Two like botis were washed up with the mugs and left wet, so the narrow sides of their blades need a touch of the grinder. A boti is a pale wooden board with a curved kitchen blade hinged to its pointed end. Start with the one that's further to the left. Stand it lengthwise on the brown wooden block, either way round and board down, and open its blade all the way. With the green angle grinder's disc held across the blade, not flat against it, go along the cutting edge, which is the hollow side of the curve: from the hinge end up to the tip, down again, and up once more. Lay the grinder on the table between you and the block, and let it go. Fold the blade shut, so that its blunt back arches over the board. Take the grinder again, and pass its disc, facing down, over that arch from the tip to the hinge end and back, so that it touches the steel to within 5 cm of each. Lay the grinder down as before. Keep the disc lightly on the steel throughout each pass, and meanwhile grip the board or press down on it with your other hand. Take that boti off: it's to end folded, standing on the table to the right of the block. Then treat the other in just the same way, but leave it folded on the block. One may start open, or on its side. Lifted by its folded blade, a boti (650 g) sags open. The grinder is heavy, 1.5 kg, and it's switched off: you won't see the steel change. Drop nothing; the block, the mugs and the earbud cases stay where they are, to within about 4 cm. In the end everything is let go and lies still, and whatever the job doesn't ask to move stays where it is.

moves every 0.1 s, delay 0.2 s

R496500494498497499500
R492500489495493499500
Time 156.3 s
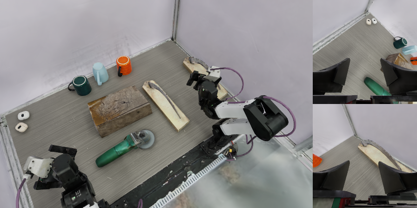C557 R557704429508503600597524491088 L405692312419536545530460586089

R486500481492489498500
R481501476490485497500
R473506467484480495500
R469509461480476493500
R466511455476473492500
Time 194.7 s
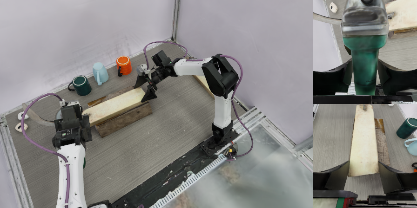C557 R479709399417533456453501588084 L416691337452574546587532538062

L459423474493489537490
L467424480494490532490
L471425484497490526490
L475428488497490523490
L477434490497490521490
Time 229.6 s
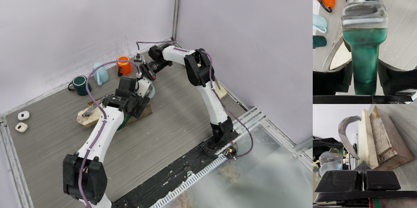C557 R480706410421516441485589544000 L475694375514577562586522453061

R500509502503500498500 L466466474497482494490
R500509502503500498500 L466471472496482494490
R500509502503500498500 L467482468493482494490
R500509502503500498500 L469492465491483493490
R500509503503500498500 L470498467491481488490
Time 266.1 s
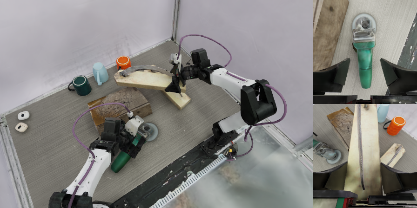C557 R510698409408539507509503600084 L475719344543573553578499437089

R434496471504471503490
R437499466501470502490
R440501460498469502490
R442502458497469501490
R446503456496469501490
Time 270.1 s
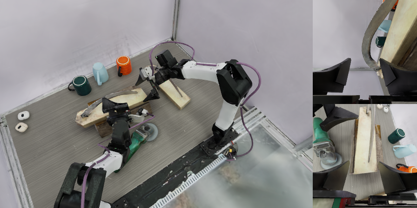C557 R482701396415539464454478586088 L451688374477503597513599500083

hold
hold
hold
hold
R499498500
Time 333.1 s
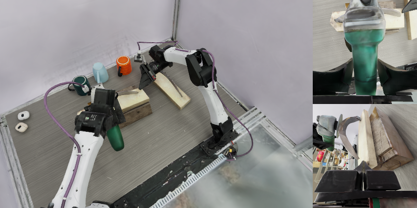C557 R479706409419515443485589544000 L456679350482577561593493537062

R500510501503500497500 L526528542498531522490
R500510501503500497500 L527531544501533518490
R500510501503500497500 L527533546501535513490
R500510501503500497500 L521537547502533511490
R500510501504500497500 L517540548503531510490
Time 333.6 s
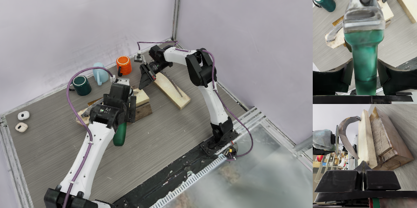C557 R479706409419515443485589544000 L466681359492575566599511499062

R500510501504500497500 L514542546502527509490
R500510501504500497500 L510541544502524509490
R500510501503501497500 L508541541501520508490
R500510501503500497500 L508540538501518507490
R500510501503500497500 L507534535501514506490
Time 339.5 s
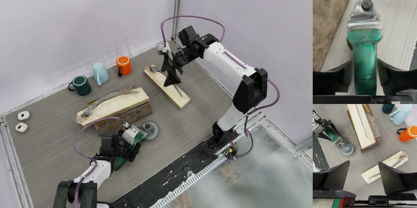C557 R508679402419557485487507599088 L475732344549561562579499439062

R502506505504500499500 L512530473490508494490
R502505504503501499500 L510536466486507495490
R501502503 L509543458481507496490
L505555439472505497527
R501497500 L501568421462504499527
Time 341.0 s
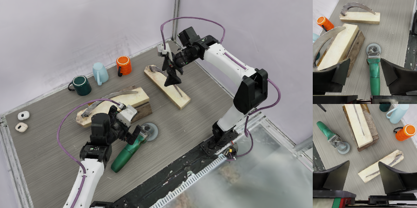C557 R509681404420559490488501599088 L475688355549542577579516441088

L492609450449500509500
L494614451450501508500
L496606455454502507500
L496600457457502506500
L497593459460502506500
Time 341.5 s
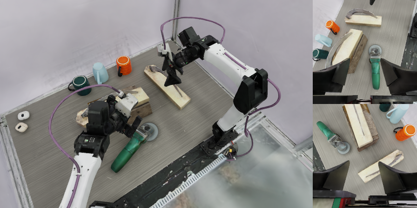C557 R509681404420559490488501599088 L475677355545547576579517442088

L497578460465501505500
L498556465472501503500
L497537470479500502500
L497523476484500501500
L498516480488500501500
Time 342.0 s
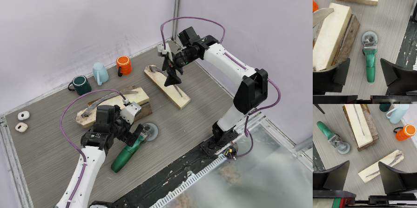C557 R509681404420559490488501599088 L474697350544566561578506438088

L498512484490500501500
L499508487493500500500
L499505491495500500500
L500502495
hold
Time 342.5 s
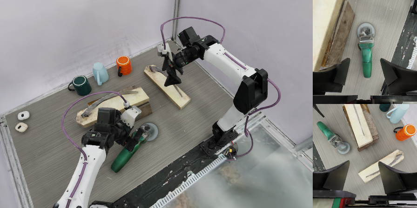C557 R509681404420559490488501599088 L474701345543572554578500437088

hold
L501498502
L501498502
L501498502
L501498502
L501498502
L501498502
L501498502
L501498502
L501498502
L501498502
L500498502
L500498502
L500498502
L501499501
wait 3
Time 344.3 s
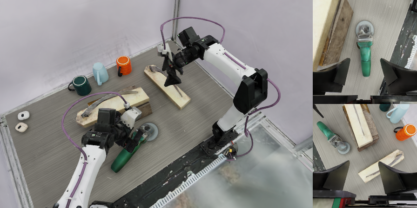C557 R509681404420559489488501599088 L474702344543573552578499437088

hold
hold
hold
hold
hold
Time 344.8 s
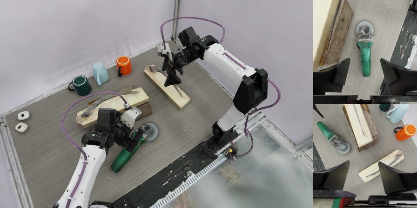C557 R509681404420559489488501599088 L474702344543573553578499437088

done
